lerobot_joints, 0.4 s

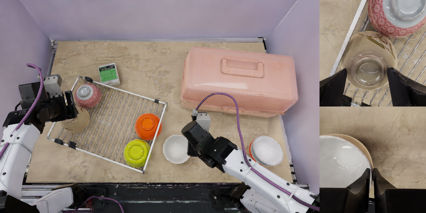R joints 44 75 42 -36 10 43, 188 -133 66, 36 12 -92, -1 -99 -13, 5. L joints 11 80 58 -36 1 1, 318 359 131, 51 7 -86, 16 -99 1, 63. Camera 79 -16 847, 34 1 -94, 0 -100 -1
{"right_j1.pos": 43.5, "right_j2.pos": 74.6, "right_j3.pos": 42.3, "right_j4.pos": -35.9, "right_j5.pos": 9.9, "right_j6.pos": 43.2, "right_grip.pos": 6, "left_j1.pos": 10.6, "left_j2.pos": 79.5, "left_j3.pos": 58.2, "left_j4.pos": -36.4, "left_j5.pos": 1.2, "left_j6.pos": 0.7, "left_grip.pos": 72}

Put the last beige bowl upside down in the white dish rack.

{"right_j1.pos": 42.4, "right_j2.pos": 71.8, "right_j3.pos": 45.5, "right_j4.pos": -40.5, "right_j5.pos": 8.3, "right_j6.pos": 42.6, "right_grip.pos": 0, "left_j1.pos": 11.4, "left_j2.pos": 78.0, "left_j3.pos": 65.2, "left_j4.pos": -45.3, "left_j5.pos": 2.9, "left_j6.pos": -0.5, "left_grip.pos": 71}
